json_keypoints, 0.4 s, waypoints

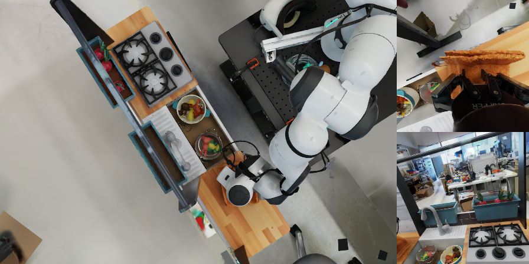R 558 251 19, -15 5 -99, 42 91 -2, 49. Camera 627 10 1473, -2 -1 -100, -84 55 1
{"arm": {"points": [576.0, 244.2, 137.1, 543.5, 219.5, 19.2, 572.7, 281.8, 18.1]}}

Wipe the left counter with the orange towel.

{"arm": {"points": [569.3, 322.3, 129.1, 537.4, 298.7, 10.8, 566.1, 361.0, 10.5]}}
